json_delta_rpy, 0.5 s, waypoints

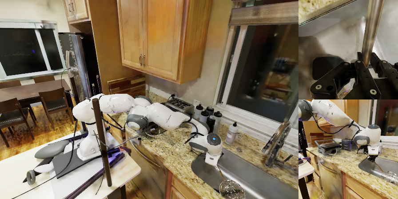R 569 -599 273, 47 6 -88, 79 -46 40, 18. Camera -226 -831 1089, 58 69 -44, 76 -65 0

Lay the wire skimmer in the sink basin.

{"arm": {"position": {"x": -26.0, "y": -5.5, "z": -67.6}, "rotation": {"roll": 0.6, "pitch": -0.4, "yaw": -1.3}, "grip": 0.01}}
